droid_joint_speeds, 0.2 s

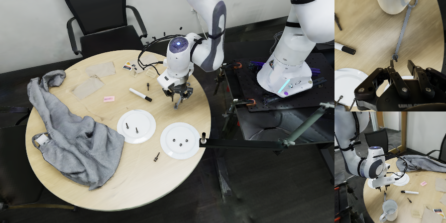R joints -19 40 1 -139 -55 177 -35, 400 -63 75, -3 -3 -100, -94 33 2, 41. Camera 546 524 925, -9 -53 -85, -99 16 0

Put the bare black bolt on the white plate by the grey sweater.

[0.10, 0.11, -0.09, 0.07, -0.02, 0.06, 0.06, 0.54]
